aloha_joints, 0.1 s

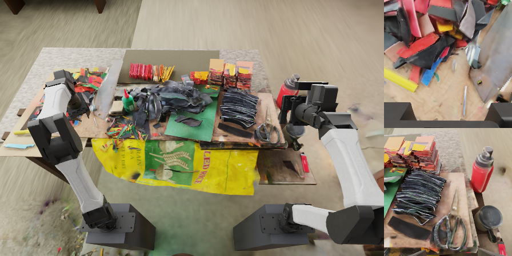R joints -1 72 72 -42 -1 0, 336 -343 219, 74 0 -68, -1 -100 -1, 74. L joints 21 124 108 -54 -6 -10, 427 520 72, 28 23 -93, 55 -83 -4, 32. Camera -119 29 879, 53 0 -85, 0 -100 1
[0.373, 2.172, 1.893, -0.944, -0.112, -0.181, 0.43, -0.018, 1.264, 1.260, -0.737, -0.010, 0.002, 1.00]

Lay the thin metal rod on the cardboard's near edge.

[0.349, 2.213, 1.935, -0.959, -0.062, -0.157, 0.43, -0.018, 1.264, 1.260, -0.737, -0.010, 0.002, 1.00]
